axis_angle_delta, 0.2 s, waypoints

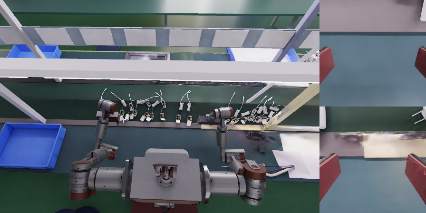R 479 -303 98, 22 0 -97, -1 -100 0, 68. L 465 427 87, -2 1 -100, 0 -100 -1, 84. Camera -127 9 1393, 50 3 -86, 4 -100 -2

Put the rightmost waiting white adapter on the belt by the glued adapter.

right position: 3.5 4.8 0.7; rotation: 0.10 0.69 0.71 0.7; gripper: 5.8
left rotation: -0.16 -0.85 0.50 0.1
